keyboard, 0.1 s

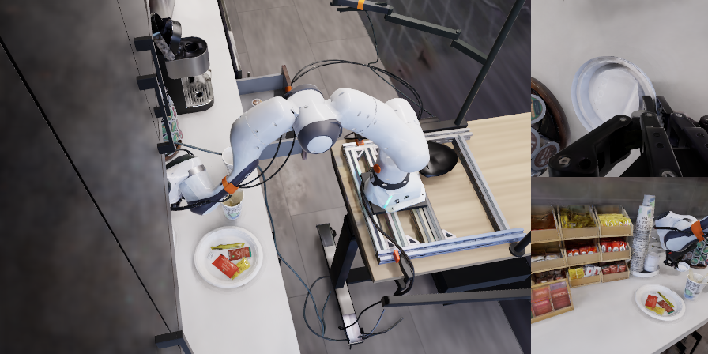R -306 1420 884, -3 88 48, 1 48 -88, 9. Camera 1484, 0 83 56, 100 0 0

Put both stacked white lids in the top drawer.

-
